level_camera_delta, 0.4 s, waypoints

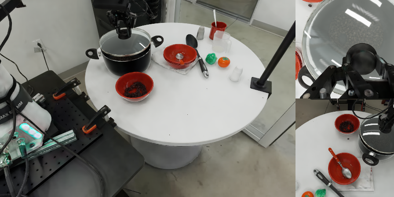R -123 405 753, 0 100 0, -95 0 31, 46. Camera 576, -3 75 66, 100 3 0

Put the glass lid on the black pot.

R501517499500500500460
